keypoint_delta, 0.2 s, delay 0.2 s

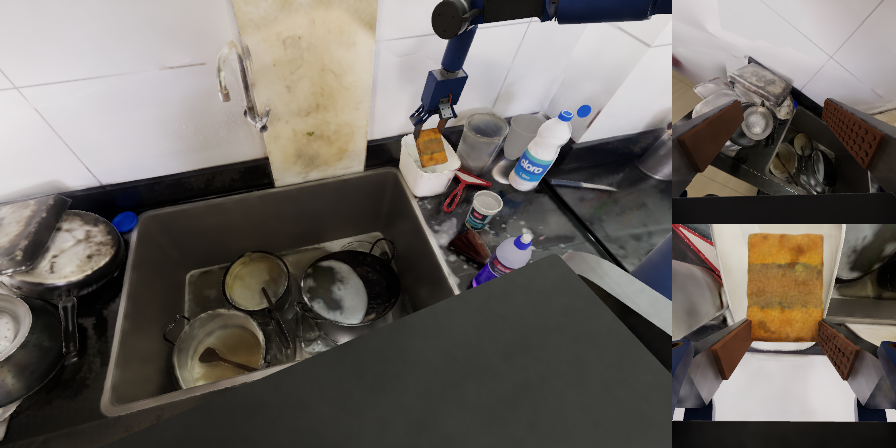R 249 575 720, -3 100 9, -96 0 -28, 60. L -620 247 82, -28 60 75, 71 -40 59, 75. Base. Head -21 55. Camera 730, -1 81 58, 100 1 0

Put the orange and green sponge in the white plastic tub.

R500524500494499498506499502 B500500500 E501500
